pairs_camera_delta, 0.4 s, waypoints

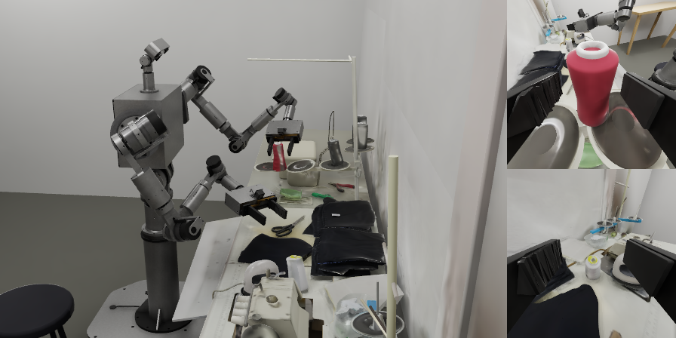R 60 146 1635, 59 40 -70, -80 18 -57, 72. L 103 -70 2106, -22 73 -65, -95 -1 31, 72. Camera 884, 0 -94 -34

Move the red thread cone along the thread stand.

R: grip=-1 | L: position x=-3 y=+8 z=-7 grip=-40
